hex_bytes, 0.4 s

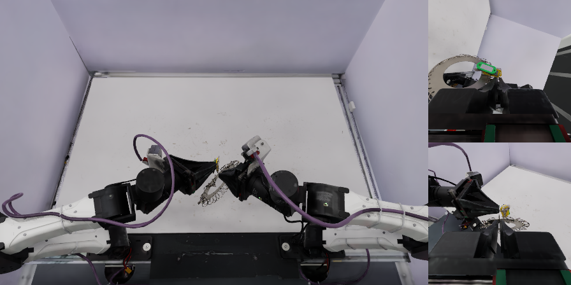R 27 651 300, -75 22 62, 66 21 72, 2. L -11 642 320, 67 23 71, -2 -95 32, 3. Camera 946, 0 86 52, 100 0 0

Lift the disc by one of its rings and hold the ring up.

81281783E800800800FFF800800800800800800FFF
